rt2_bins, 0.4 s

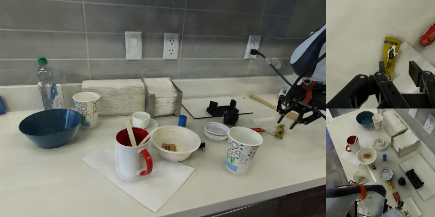R 416 -293 57, 25 -6 -97, 92 33 22, 42. Camera 219 495 407, 67 -60 -44, -64 -76 7

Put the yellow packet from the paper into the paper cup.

0 128 128 128 128 128 128 134
